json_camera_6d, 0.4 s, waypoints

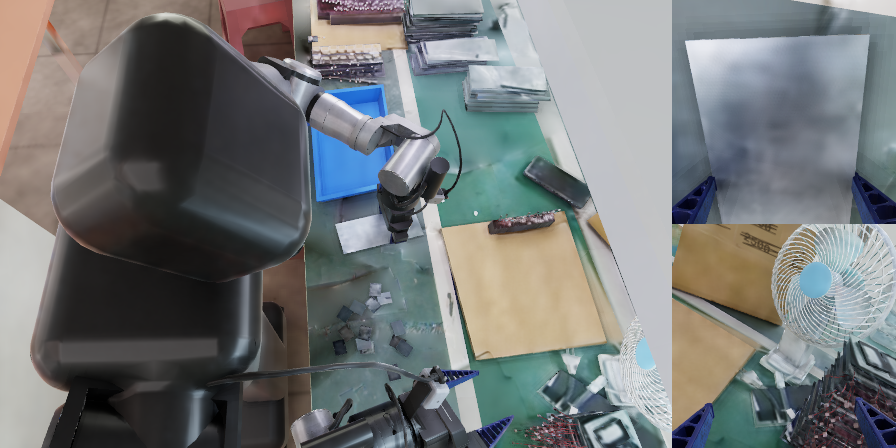R 248 275 689, 92 -28 25, 37 54 -76, 84. L 125 5 1035, 0 43 90, 24 88 -42, 81. Camera 948, 0 -43 -90
{"right": {"position": [0.248, 0.275, 0.689], "rotation": [-0.076, -0.794, -0.603, 0.373, 0.538, -0.756], "gripper": 0.084}, "left": {"position": [0.125, 0.005, 1.035], "rotation": [0.970, -0.220, 0.101, 0.242, 0.875, -0.419], "gripper": 0.081}}

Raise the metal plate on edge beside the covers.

{"right": {"position": [0.232, 0.263, 0.711], "rotation": [-0.251, -0.867, -0.429, 0.382, 0.319, -0.867], "gripper": 0.071}, "left": {"position": [0.129, -0.006, 1.001], "rotation": [0.949, -0.282, 0.140, 0.315, 0.853, -0.417], "gripper": 0.068}}
